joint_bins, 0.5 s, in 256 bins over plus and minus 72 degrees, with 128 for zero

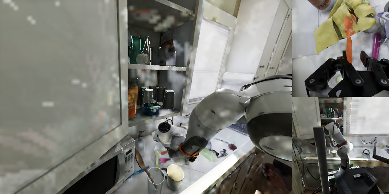R joints -137 -38 134 -124 -14 159 -42, 592 -110 238, 13 -52 -84, -84 38 -37, 38. Camera 298 494 827, 65 -71 -27, -73 -69 4

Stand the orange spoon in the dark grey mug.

124 124 131 130 128 132 128 111
